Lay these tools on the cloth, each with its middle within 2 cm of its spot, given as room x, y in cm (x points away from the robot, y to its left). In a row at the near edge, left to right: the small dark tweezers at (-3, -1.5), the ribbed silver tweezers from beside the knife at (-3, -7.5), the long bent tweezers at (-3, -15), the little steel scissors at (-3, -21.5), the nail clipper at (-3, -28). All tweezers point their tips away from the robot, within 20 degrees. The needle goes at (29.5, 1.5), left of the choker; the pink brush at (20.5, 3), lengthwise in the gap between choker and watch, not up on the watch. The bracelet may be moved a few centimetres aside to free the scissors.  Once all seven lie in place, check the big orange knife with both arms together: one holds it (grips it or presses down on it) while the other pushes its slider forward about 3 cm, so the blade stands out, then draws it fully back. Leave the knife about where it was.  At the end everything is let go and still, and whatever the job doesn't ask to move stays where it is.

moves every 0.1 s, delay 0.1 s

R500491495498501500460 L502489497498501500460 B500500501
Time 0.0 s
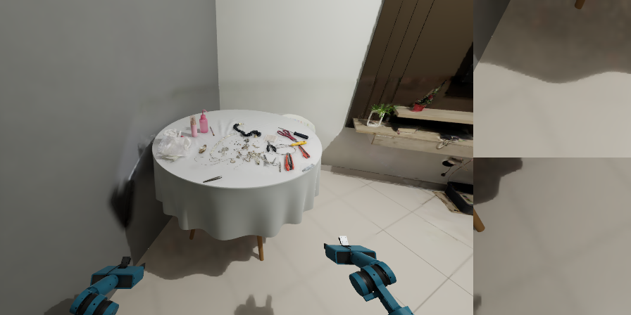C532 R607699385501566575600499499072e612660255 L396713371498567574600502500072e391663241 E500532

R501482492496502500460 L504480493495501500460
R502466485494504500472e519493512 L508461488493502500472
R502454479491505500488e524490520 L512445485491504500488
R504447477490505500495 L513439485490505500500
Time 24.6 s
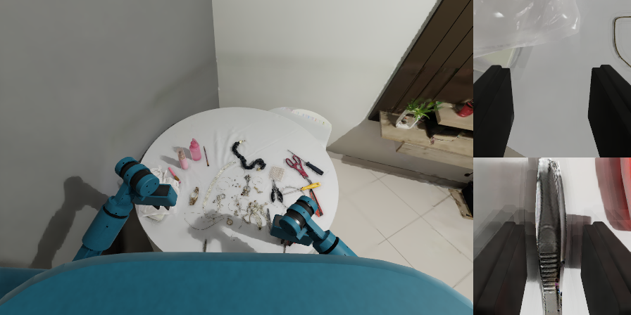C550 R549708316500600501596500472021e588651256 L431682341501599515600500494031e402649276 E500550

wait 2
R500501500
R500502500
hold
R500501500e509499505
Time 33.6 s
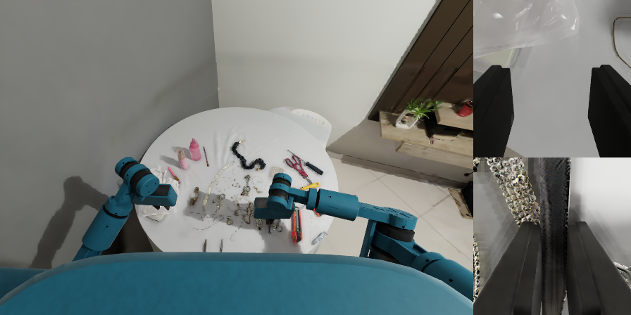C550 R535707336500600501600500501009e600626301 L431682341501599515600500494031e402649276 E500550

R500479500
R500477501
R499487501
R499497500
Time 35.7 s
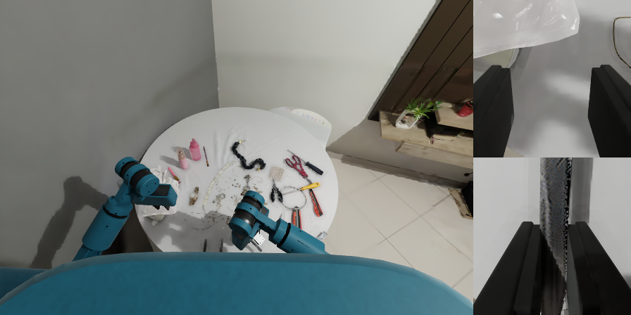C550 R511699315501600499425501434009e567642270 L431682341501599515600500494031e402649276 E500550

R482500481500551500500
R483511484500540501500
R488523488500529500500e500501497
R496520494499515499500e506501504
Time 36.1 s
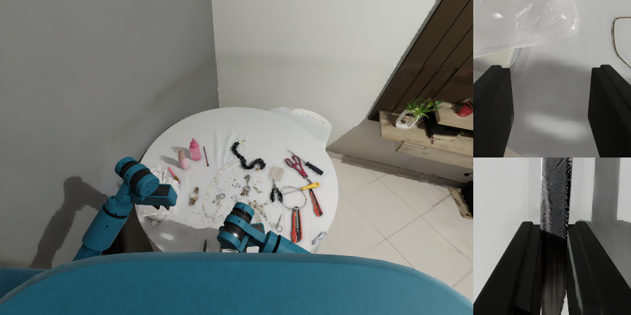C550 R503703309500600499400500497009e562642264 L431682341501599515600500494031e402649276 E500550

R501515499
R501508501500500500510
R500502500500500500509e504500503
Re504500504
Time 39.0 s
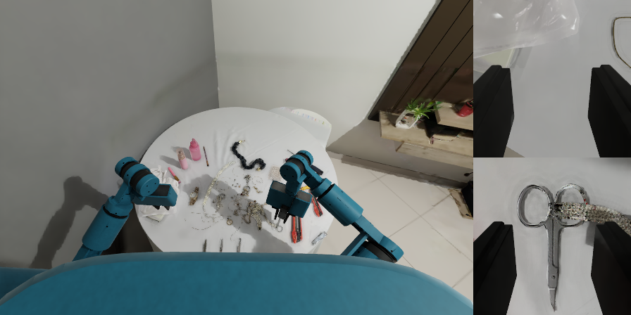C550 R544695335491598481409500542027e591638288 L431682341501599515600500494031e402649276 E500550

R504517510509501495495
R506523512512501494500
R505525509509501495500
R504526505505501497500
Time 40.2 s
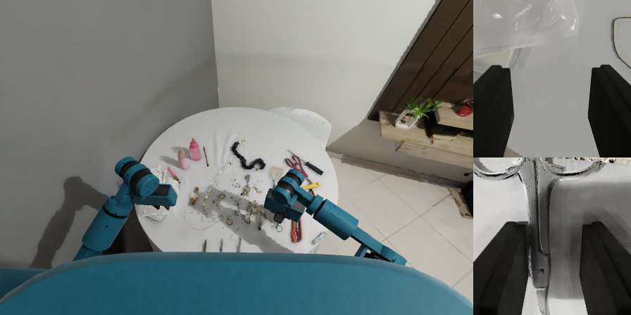C550 R545709341499600499410500544015e592641283 L431682341501599515600500494031e402649276 E500550

R501499500500500500495
hold
hold
hold
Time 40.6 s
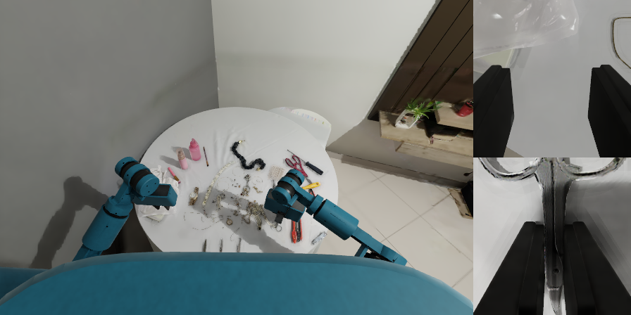C550 R545709341500600499410500544007e593641283 L431682341501599515600500494031e402649276 E500550

R506498497
R512496495
R513491494
R512486494
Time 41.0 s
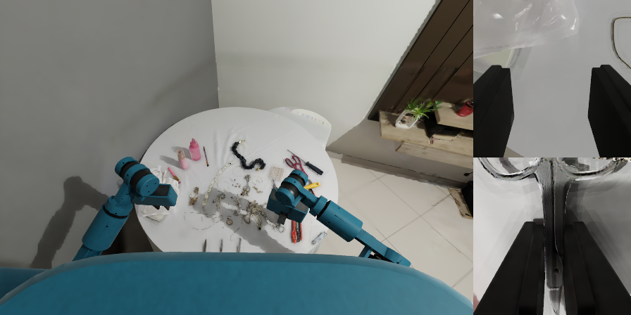C550 R548707339500600499410501544007e595641282 L431682341501599515600500494031e402649276 E500550

R506481497
R501476500
R500485501
R499497501
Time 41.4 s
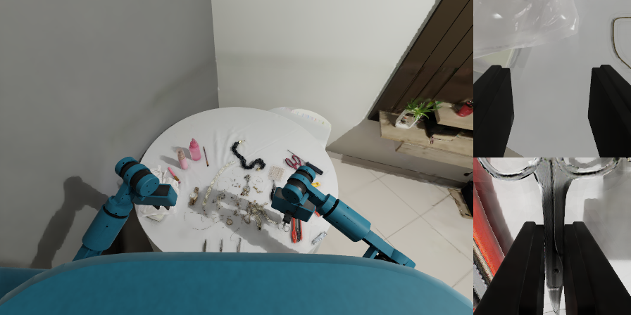C550 R551700338500600498410501543007e597641282 L431682341501599515600500494031e402649276 E500550

hold
hold
R491500492500497500500
R482500483500494500500
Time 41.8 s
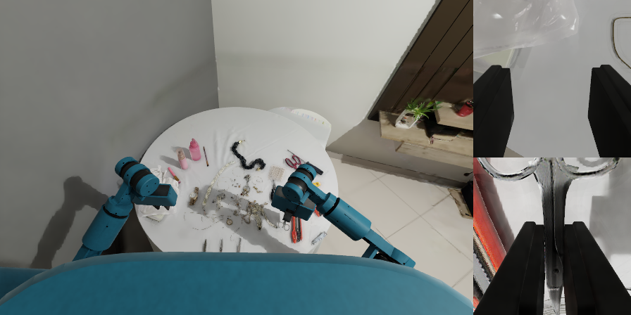C550 R551699338500600499410501543007e597641282 L431682341501599515600500494031e402649276 E500550

R467501469500488500500
R455502458500483500500
R451502456500482500500
R449501454500482500500
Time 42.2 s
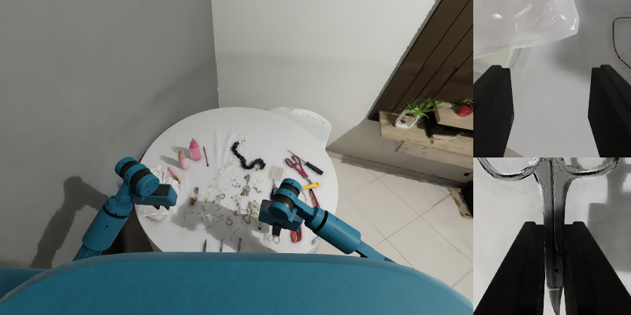C550 R535700324501600499403501526007e590643277 L431682341501599515600500494031e402649276 E500550

R459512462500485501500
R468524471500488501500
R485523484500494499500
R497515495
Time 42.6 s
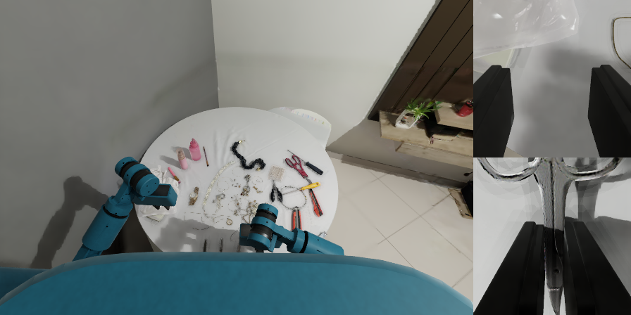C550 R520706310500600499400500506007e582645271 L431682341501599515600500494031e402649276 E500550

R500508499500500500509
R500502500500500500509e503499504
R500500500500500500505e503498504
hold
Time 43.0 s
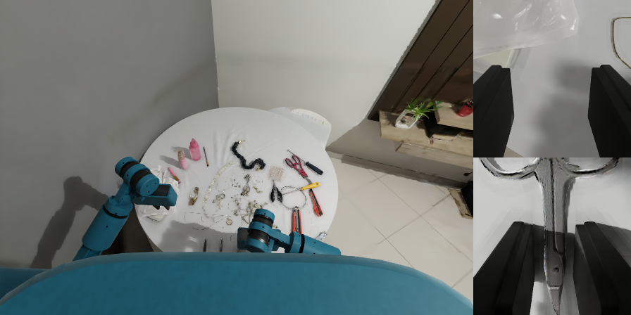C550 R519709309500600499400500505015e582645271 L431682341501599515600500494031e402649276 E500550

hold
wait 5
R501489500
R501479500
R517475504498508501516
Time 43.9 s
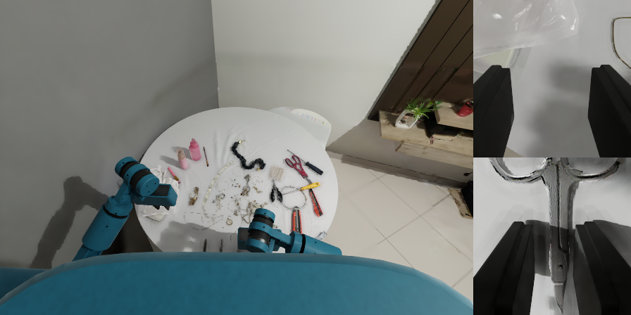C550 R519706309501600499400501504015e583645271 L431682341501599515600500494031e402649276 E500550

R534473506496516501516
R546484508496521501506
R551494509495524502500
R555497508494524502500
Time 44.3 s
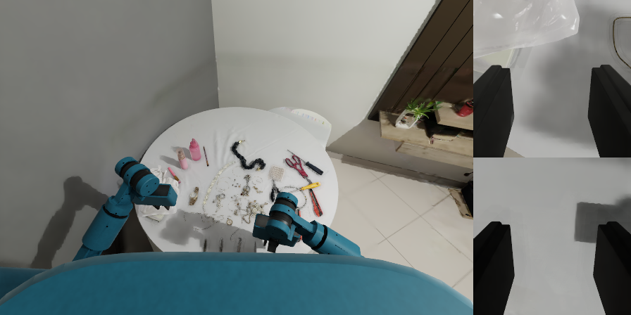C550 R534697312498600494404500530031e590646271 L431682341501599515600500494031e402649276 E500550

R555496508495524502500
R555497508496525502500
R553497508496524503500
R554497508496524504500e520505485
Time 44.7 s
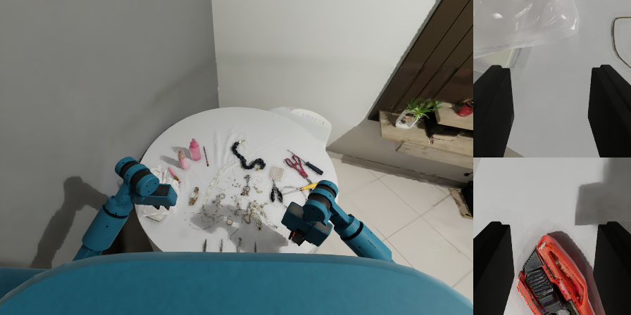C550 R558696315491599489422500562031e603649266 L431682341501599515600500494031e402649276 E500550

R553497509496524504500e515504485
R537497506497518503500
R526498504499511502500
R512499502500505501500
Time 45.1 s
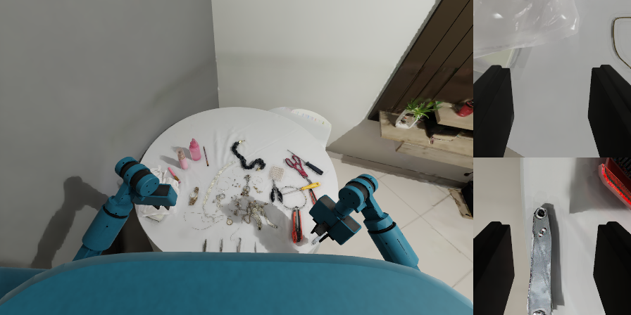C550 R577695318483598488444500583031e610650261 L431682341501599515600500494031e402649276 E500550

R504500500
hold
hold
R503507503503500496500
R507515505506501491500
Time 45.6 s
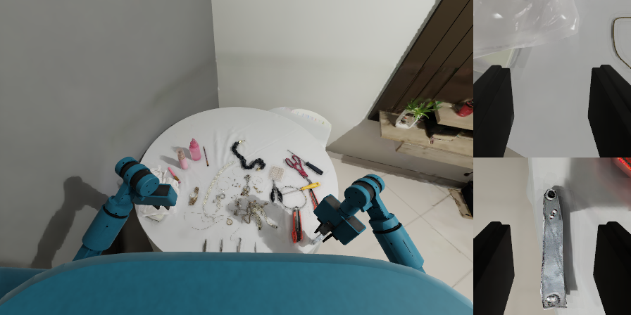C550 R579695318483598489446500584031e611650260 L431682341501599515600500494031e402649276 E500550

R509525505507501488500
R510531505507500488500
R506524501503500494500
R502515498
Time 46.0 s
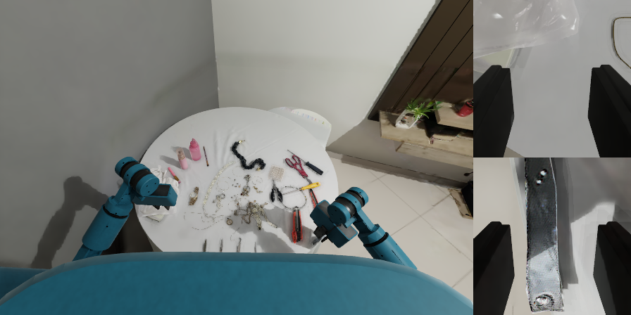C550 R582705321498600499447500585031e611651255 L431682341501599515600500494031e402649276 E500550

R500508499e495502496
R500502500e494501498
hold
hold
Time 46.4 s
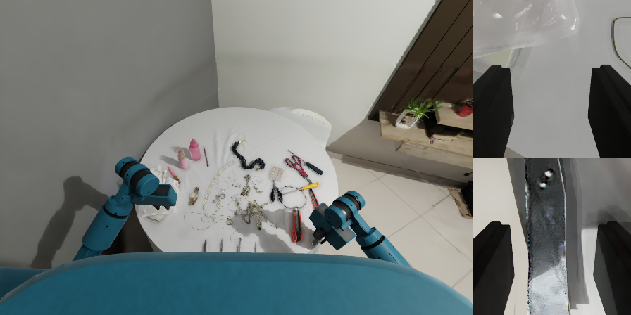C550 R583708321499600499448500585031e611651254 L431682341501599515600500494031e402649276 E500550

R500500500500500500478
R500500500500500499478
R500500500500500500488
R499500500500500500494
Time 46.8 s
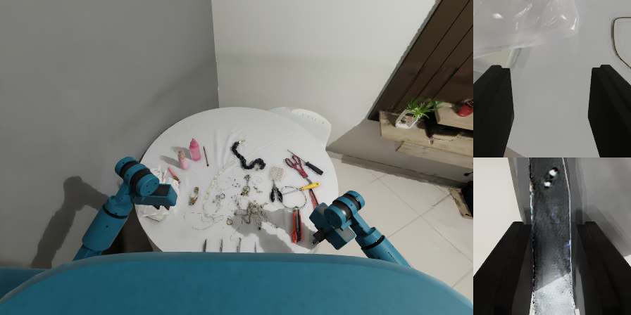C550 R583708321499600499448500585015e611651254 L431682341501599515600500494031e402649276 E500550

R500500500500500500494
R500500500500500500494
R500490500500500500504
R500481500
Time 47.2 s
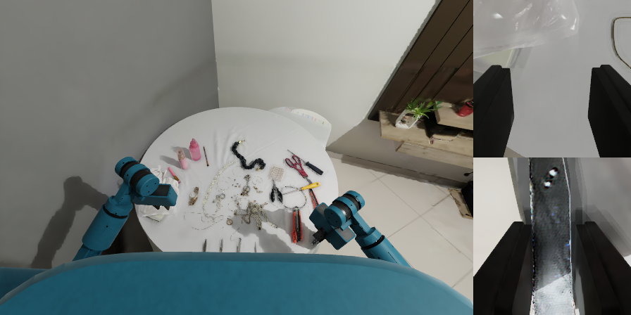C550 R583708320499600499448501585015e610651254 L431682341501599515600500494031e402649276 E500550

R500478500500500500490
R499478501
R499488501501500500504
R499497501
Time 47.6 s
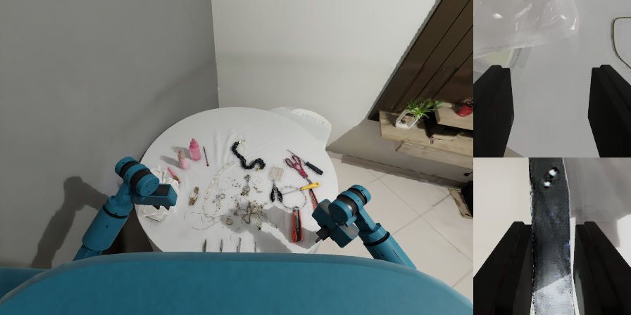C550 R583700320499600498447501585015e610651256 L431682341501599515600500494031e402649276 E500550

hold
hold
R490500497500494500500
R480500494500488500500
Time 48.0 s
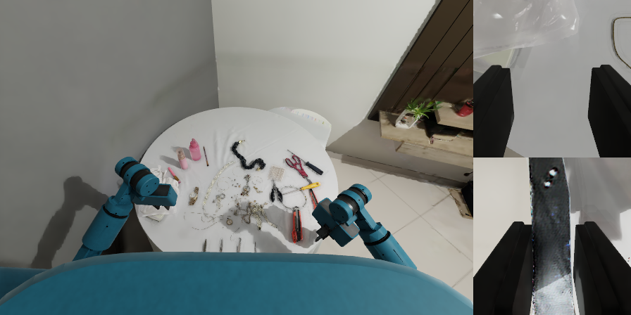C550 R583699320499600499446500584015e609651257 L431682341501599515600500494031e402649276 E500550

R464500490500479500500
R451501486500471500500
R446501485500469500500e473500503
R444501485500468500500e469500504
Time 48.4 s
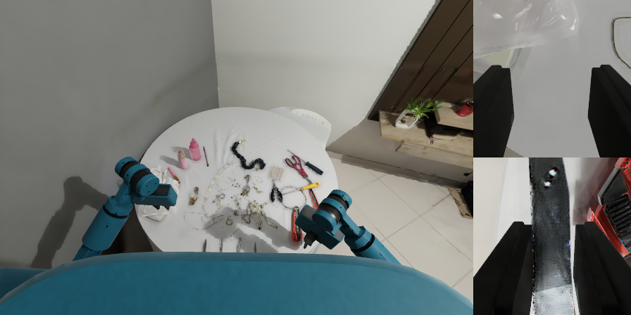C550 R566699316500600499420501561015e604651258 L431682341501599515600500494031e402649276 E500550

R444501485500469500500
R444500484500469500500
R456510488500475500500
R466521491500480500500
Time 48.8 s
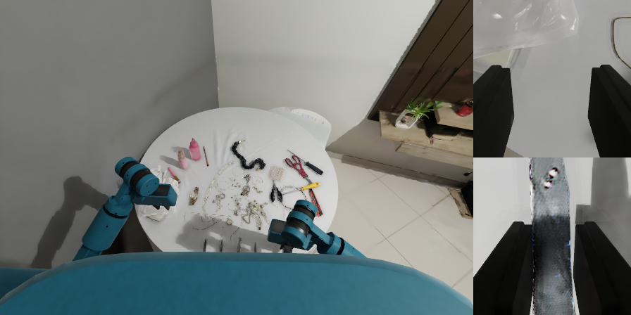C550 R542701309500600498402500518015e594650261 L431682341501599515600500494031e402649276 E500550

R482519495500490500500
R496514498
R501508499500500500514
R501502500500500500511
